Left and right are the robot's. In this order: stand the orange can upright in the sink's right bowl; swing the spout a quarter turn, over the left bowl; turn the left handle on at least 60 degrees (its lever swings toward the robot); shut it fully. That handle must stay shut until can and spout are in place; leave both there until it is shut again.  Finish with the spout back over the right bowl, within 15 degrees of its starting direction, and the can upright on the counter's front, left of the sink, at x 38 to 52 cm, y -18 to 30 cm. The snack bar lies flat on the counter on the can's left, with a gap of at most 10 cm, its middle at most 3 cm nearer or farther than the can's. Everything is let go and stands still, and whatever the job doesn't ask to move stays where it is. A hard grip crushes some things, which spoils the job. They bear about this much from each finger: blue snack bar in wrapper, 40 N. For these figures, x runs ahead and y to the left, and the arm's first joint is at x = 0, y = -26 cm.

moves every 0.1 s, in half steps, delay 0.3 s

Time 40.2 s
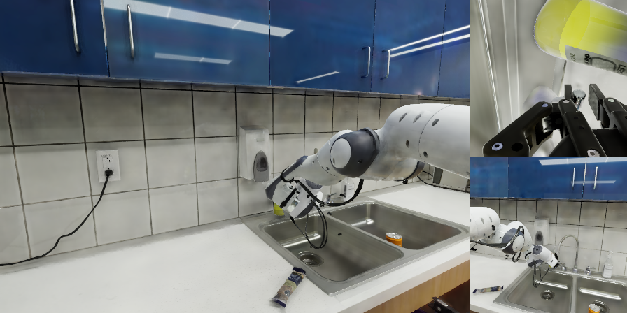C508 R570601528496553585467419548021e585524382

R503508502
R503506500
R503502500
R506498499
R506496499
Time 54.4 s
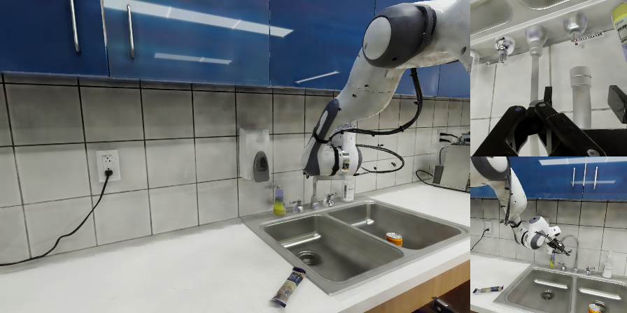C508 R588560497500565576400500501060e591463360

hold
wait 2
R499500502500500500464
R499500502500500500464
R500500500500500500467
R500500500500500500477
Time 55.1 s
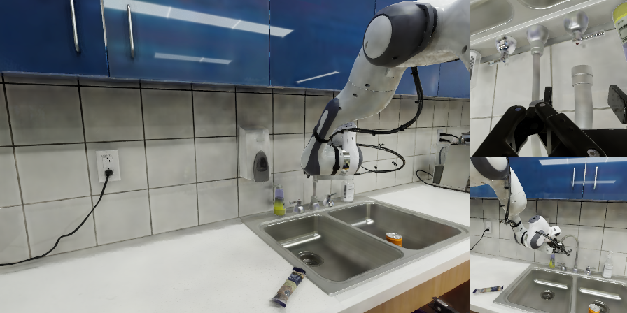C508 R589560497501565576400500501057e591463360

R500500500500500500486
hold
hold
hold
hold
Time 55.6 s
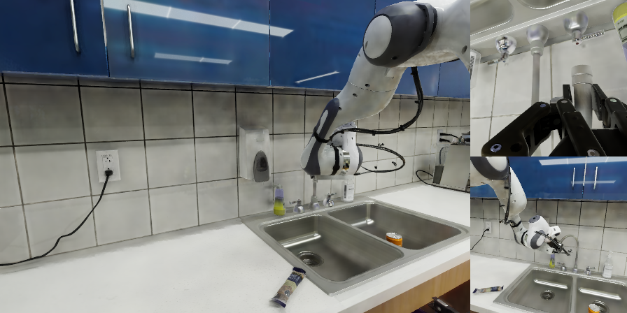C508 R589560497501565576400500501024e594462360

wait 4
R527500495
R555502492502498501500
R583500489
R601498488504496501500
R609494491507496501500
R602492496507496501500
R593492504508496503500
R588492511508498503500
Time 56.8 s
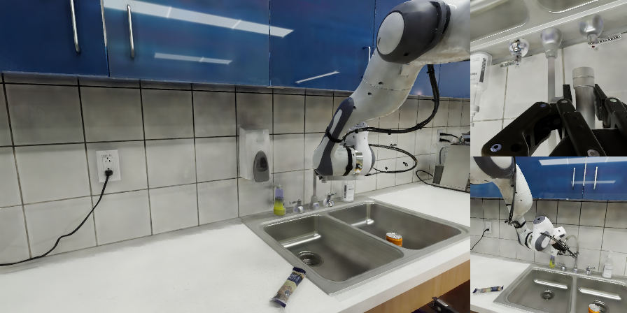C508 R605561496501565576400501500024e604462360

R587494522508498506500
R587496532508498506500
R587498548508498506500
R590502560508498506500
R587504574507498508500
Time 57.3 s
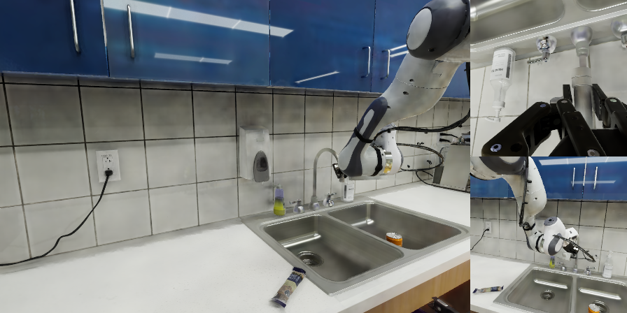C508 R620560495500564577400503498024e618462360

R585504582507500508500
R582504590507500508500
R580504596508500506500
R575502602509498505500
R576502608509498505500
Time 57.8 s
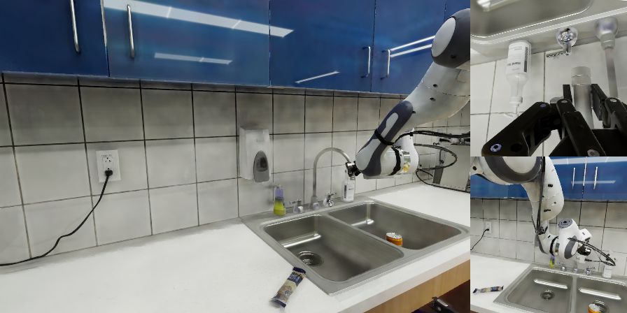C508 R635560503498562578400502496024e631469362

R573502611509498505500
R574502614509500505500
R567500606509500505500
R563502595509502505500
R553502569509502505500
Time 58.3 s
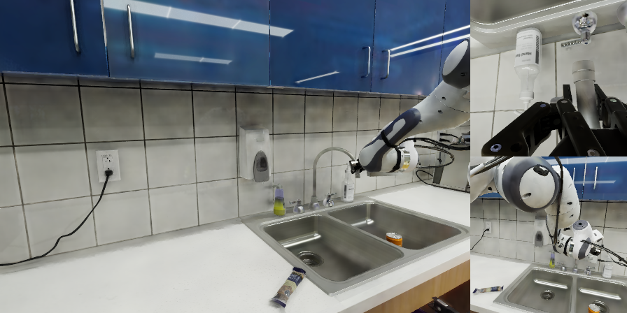C508 R645560520495561579400501493024e641483367

R548502545508504503500
R542502528506504502500
R538500520504504501500
R534500514
R534500512
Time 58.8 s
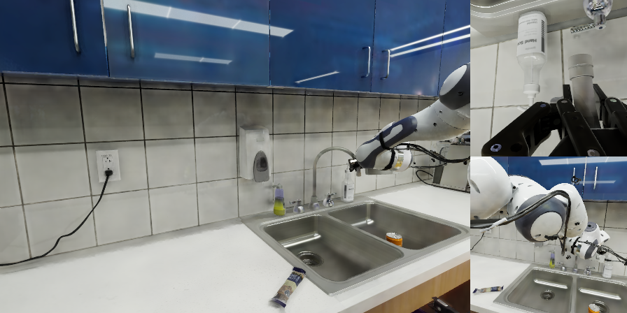C508 R647560528493559581400500492024e643493371

R531500509
R523500506
R513500503
R507500501
R505500497
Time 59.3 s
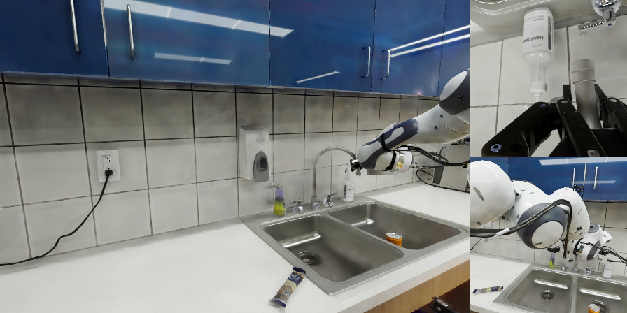C508 R651560530494558581400501493024e644496371

R507500495
R507500495
R507500495
R507500495499502502521
R507500495500502500521
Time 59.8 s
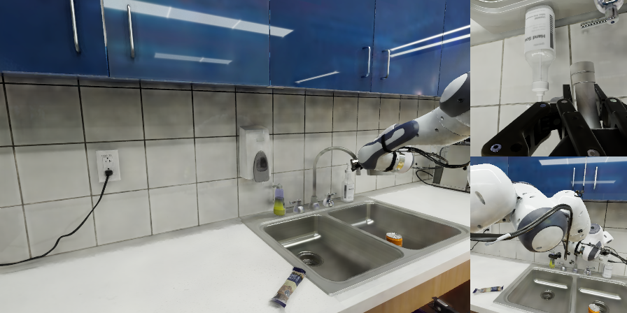C508 R651560531494557582400500493024e645498371

R504500495498500499519
R494498498498500499509
R486498499
R483498499
R483498499
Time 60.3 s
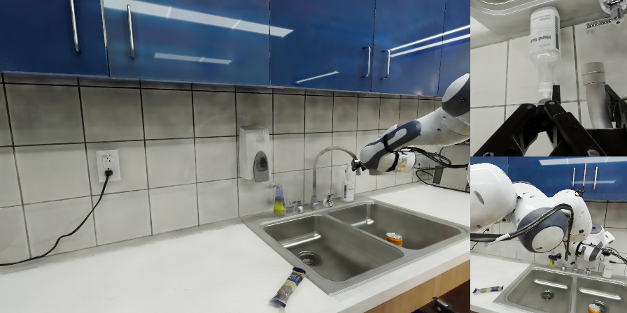C508 R654561530495557582400500494045e645498371

R486500499
R491500498
R495500496
hold
R503500464500500500540
R505500432502500501540
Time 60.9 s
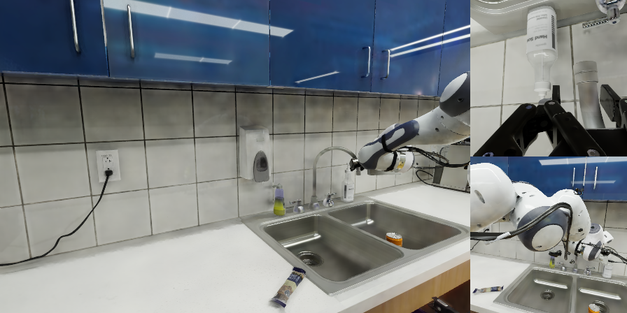C508 R652560530495558581400500494045e645496371

R511506402498504503539
R517510378493508502530
R525526367478520503521
R528538364465530506512
R526544370457538507500
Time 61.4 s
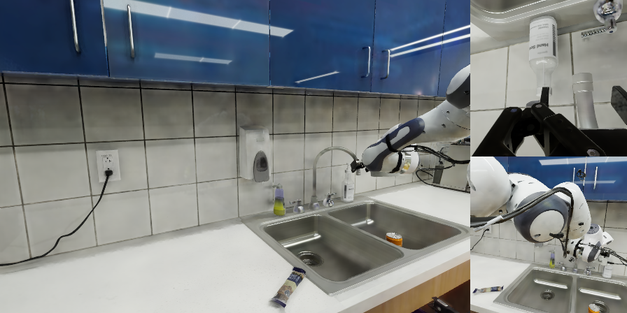C508 R655563518497561579400500497080e644487367

R518550377452542506500
R509570385448536508500
R501590392449530510500
R496622405449520513500
R494648417452512516500
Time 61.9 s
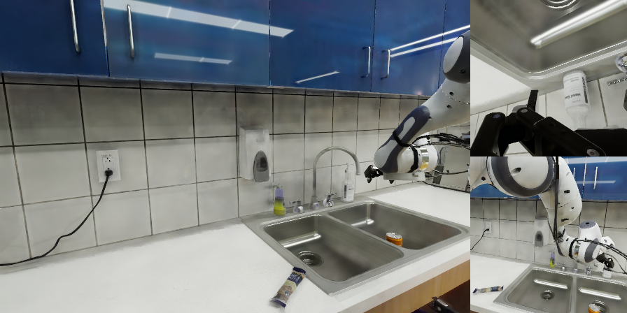C508 R664573497512579560402499521087e637473362

R488652437458506515500
R483648456463502514500
R479626481472500513500
R477606500479498511500
R474572520488496509500
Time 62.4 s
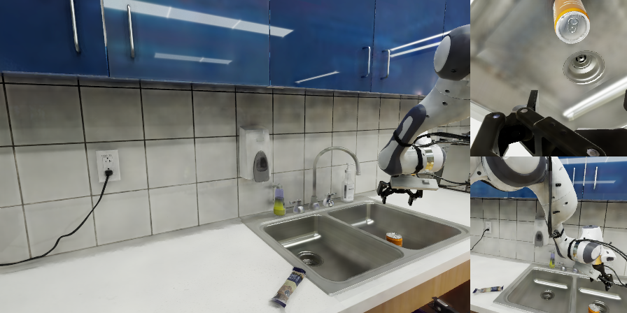C508 R669595475512595529406501534087e634472363

R473546532495494506500
R472528536501492506500
R470522535501492506500
R468522534501492506500
R468522531501492506500
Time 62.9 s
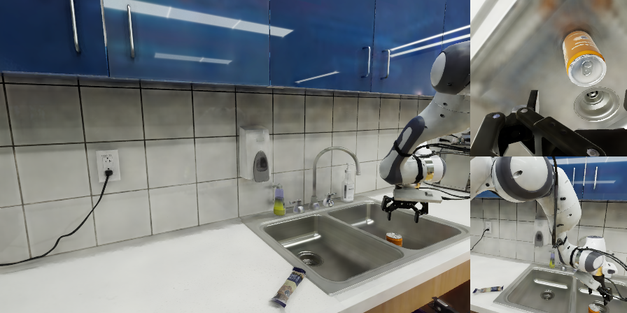C508 R670606471510598519407502537087e635478367

R471520531502492504500
R481514524502492504500
R493508515
R501500506
R506496499
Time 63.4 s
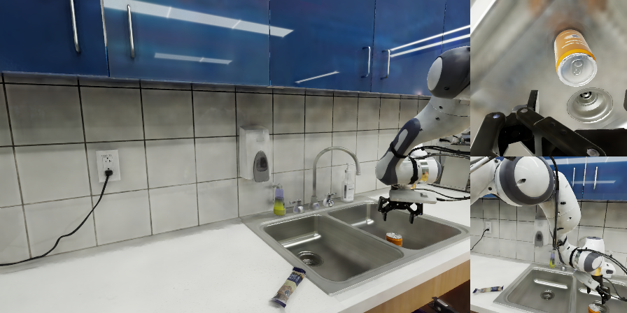C508 R666608475507598520406500534087e635480368

R504494495
R502496494
R499496494
R498498493
R497498495
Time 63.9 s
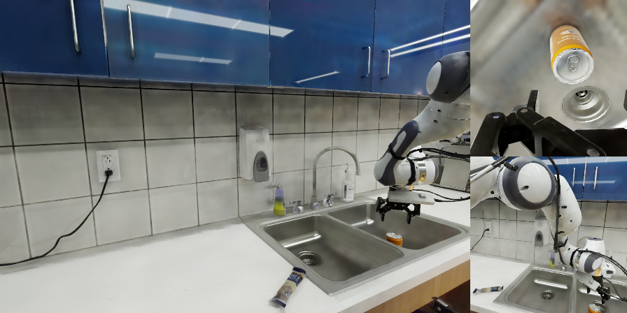C508 R666609476506598520406499533087e636482369

R497498495
R497498495
R499498494
R499498494
R499498494
R499496494
R501496496
R500496497
R501496498
hold
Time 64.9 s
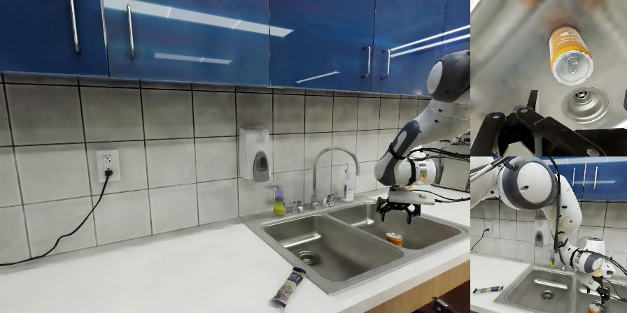C508 R666609476506598520406499533087e636482369

hold
hold
hold
hold
R502534501
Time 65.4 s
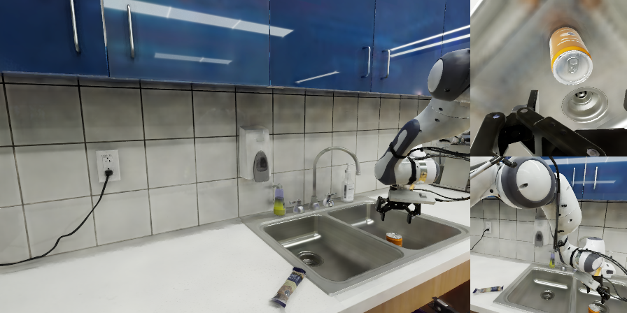C508 R666608475506598520406499533087e636482369

R502566501500502497500
R502588504
R503602512
R503598522505500497500
R505588529507500495500
R507576533507502495500
R507570533507502495500
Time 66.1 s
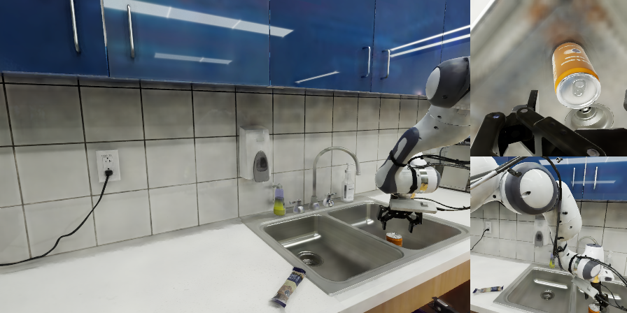C508 R665621472505598517406499533087e637487371

R507550533507502495500
R505534532507502495500
R507520531507502495500
R505514529507502495500
R506512528507502495500
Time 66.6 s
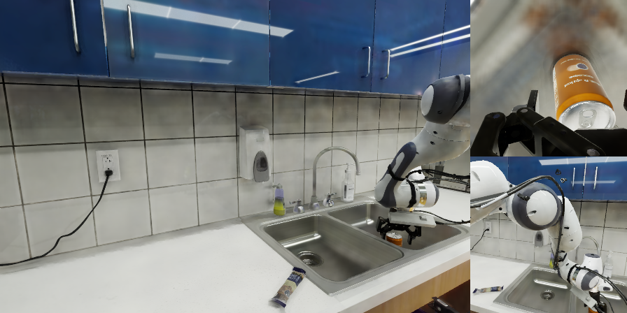C508 R665630472506598518406499533087e637493374

R505514527505502497500
R502514520
R502512514
R504508508
R503502502
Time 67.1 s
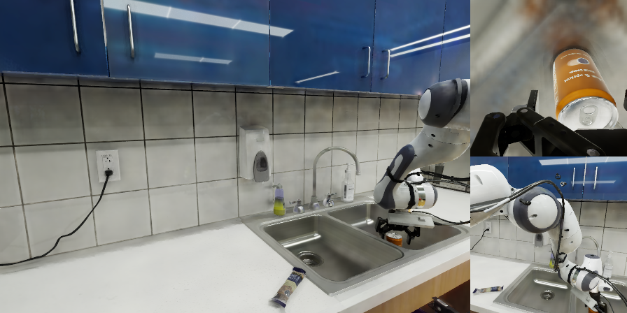C508 R666630475507598519406500534087e636495375

hold
R501496498
R500496497
R498496496
R498498496
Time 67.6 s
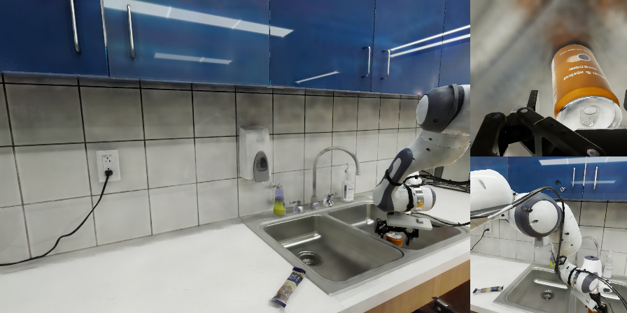C508 R666632476508598520406500534087e636498376

R498498496
R498498496
R498498496
R498498496
R498498496
R498498496
R498498496
R498498496
R498498496
R498498496
R498498496500500500460
R498498496500500500460
R500496497500500500460
R500496497500500500460
R500498500500500500460
R500498500500500500460
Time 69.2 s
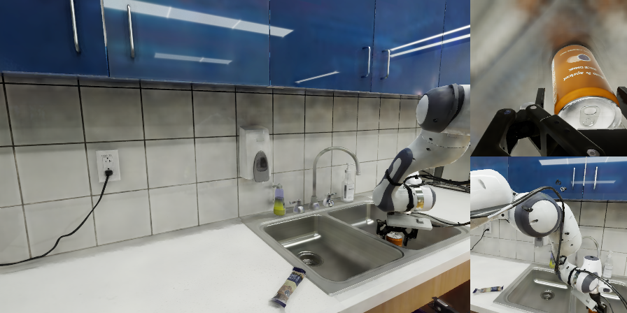C508 R666632476508598520406500534064e636497376

R502498501500500500460
R502498501500500500460
hold
hold
hold
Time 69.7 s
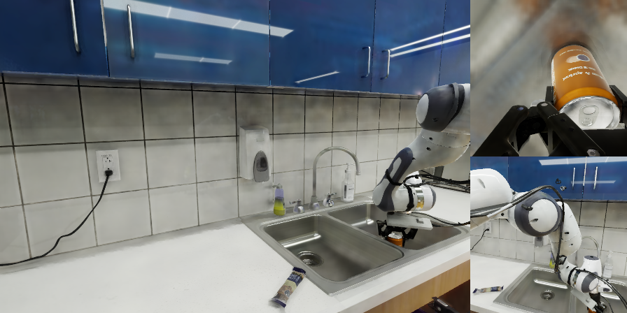C508 R666631476508598520406500534057e636495375

hold
R502460501
R500422500
R501372498
R498334493
R490312484
R482306478
R443328456496492505490
R411354438496484505490
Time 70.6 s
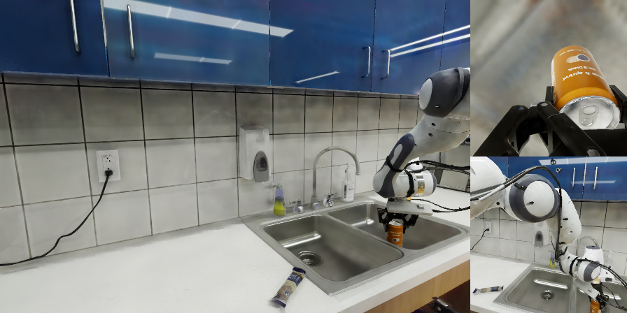C508 R668607478510597521406502534057e633482369

R370408416496474505490
R347450400496466505490
R335480393496464505490
R334492398502462504490
R337492403505464504490
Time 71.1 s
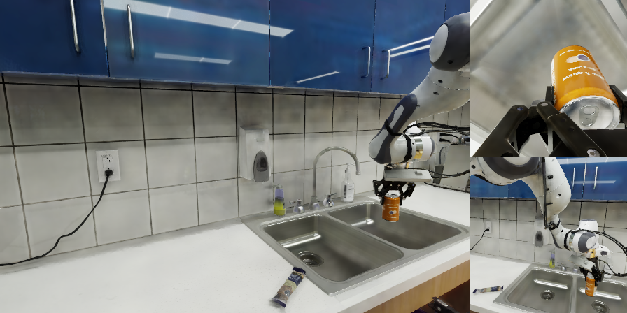C508 R653586470507598520403502525057e627464358

R342488407506464502490
R345484409506464502490
R345480412506464502490
R345478416507464501490
R346478420507464501490
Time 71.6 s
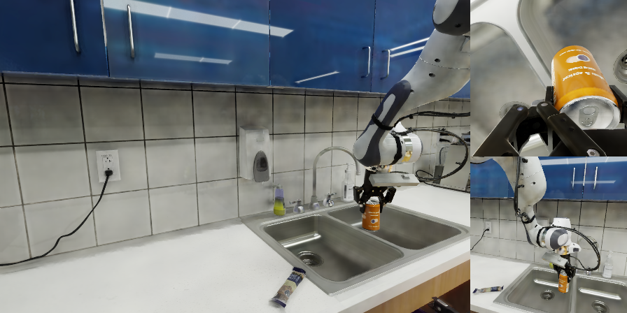C508 R621587451501598519400501501057e617452348

R345478422507464501490
R346478425506464502490
R346478427508464503490
R346478430508464503490
R345478432509464502490
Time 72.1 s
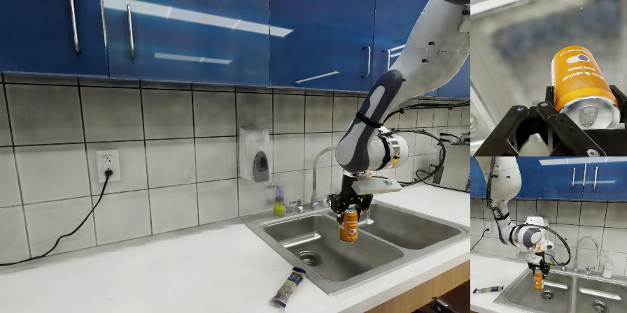C508 R587587430496598517403500476057e607446337

R344478433509464502490
R341478434508466503490
R337478436509468505490
R334478436508468506490
R333478438508468506490
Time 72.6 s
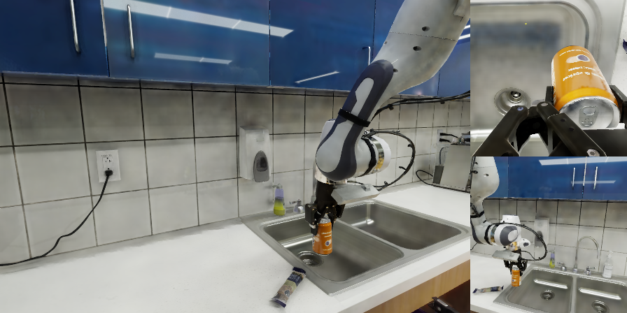C508 R558587413492598516412501453057e599443330

R332480439506468505490
R329482439506466505490
R331498446505468507490
R330516451504472508490
R355544468501478508490
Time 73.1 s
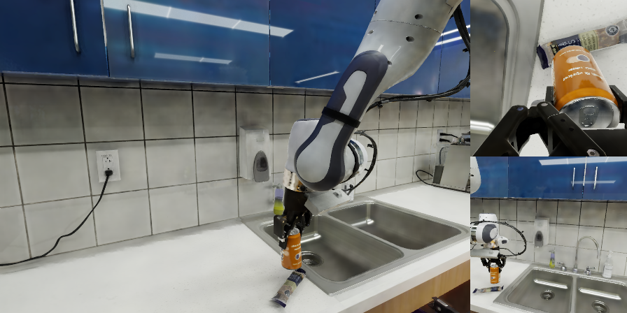C508 R530587395489598515425502434057e592443328

R380566485499484507490
R414572506498490509490
R435570518498496509490
R449548526500500510490
R458526528501500508490
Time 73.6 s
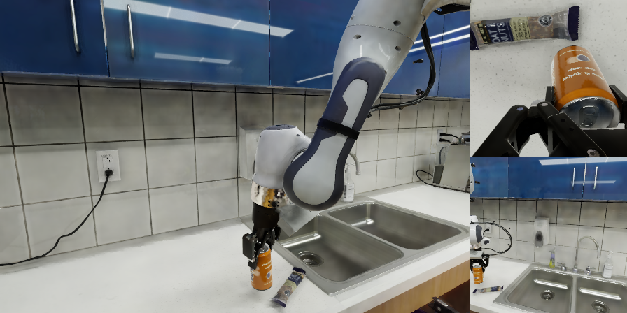C508 R513595385488598514434503425057e586447334

R459508526502500507490
R463500524502500507490
R466500521501500506490
R467500522
R470500519
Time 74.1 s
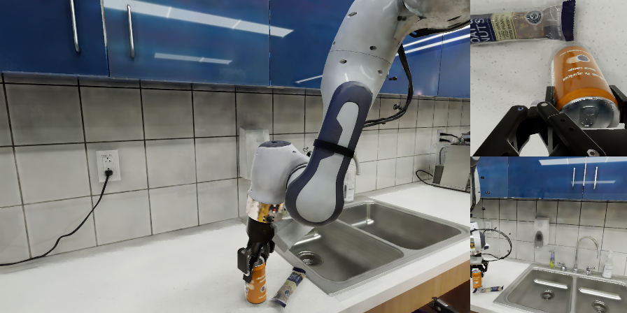C508 R511599385486598514435501424057e582450340

R479502514
R488502506
R496500502
hold
R505500497
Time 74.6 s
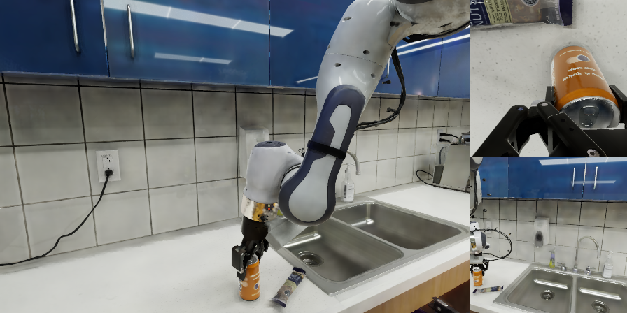C508 R507599389484598514435500424057e581452341

R505500497
R505500497
R505500497
R504500495
R504500495
R504500495
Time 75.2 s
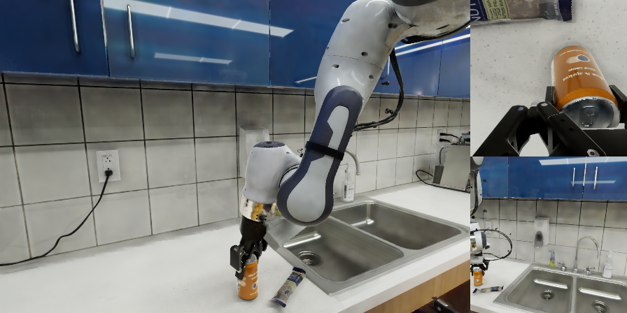C508 R507599389484598514434500425057e580452342

R504500495
R504500495
R504500495
R504500495
R505500497501500498521
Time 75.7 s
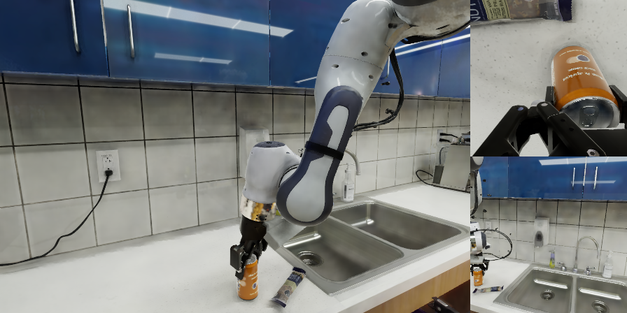C508 R507599389484598514434500425057e580452342

R505500497501500498521
R504500498501500498521
R502498501500502500514
R499494507502502501505
R499494507
